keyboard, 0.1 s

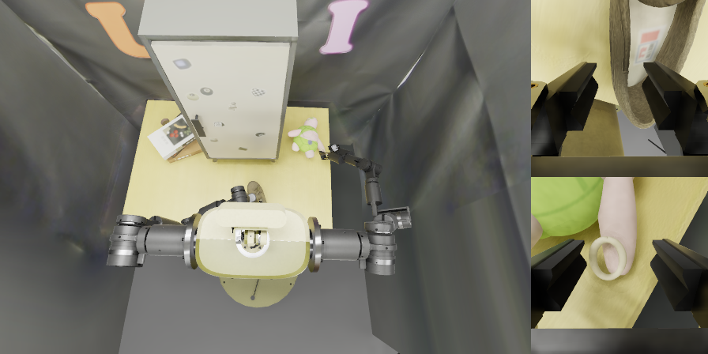R 375 1371 611, -32 77 55, 87 0 50, 53. L -38 1327 238, 18 98 -7, 91 -14 40, 37. Camera 1421, 1 95 31, 100 -1 0

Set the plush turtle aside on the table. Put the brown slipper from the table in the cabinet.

R> a2 f4 w3 L> d3 f5 z2
